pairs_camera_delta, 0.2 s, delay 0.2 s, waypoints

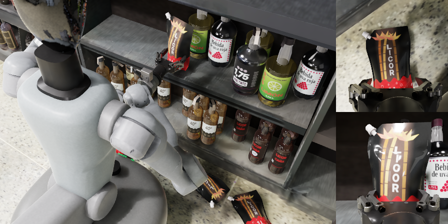R 43 -258 1397, 54 -68 49, 84 40 -38, 84. L -230 145 1658, 0 68 73, 42 67 -62, 97. Camera 1427, 0 -68 -73

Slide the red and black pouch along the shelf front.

R: rotation rx=+0.1 ry=+0.0 rz=+0.0 grip=+13 | L: position x=+0 y=+0 z=+0 rotation rx=+0.1 ry=+0.0 rz=-0.1
